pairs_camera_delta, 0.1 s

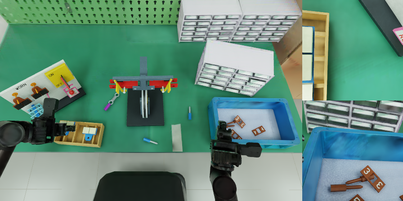R 315 112 867, 23 -44 87, 3 90 44, 20. L -403 131 915, 6 8 100, 100 6 -6, 70. Camera 990, 0 -43 -90

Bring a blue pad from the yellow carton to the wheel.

R: position x=-33 y=+15 z=-10 rotation rx=+6.5 ry=-15.4 rz=+8.4 grip=-1 | L: position x=+37 y=-3 z=-12 rotation rx=+2.4 ry=+6.3 rz=-1.8 grip=-41
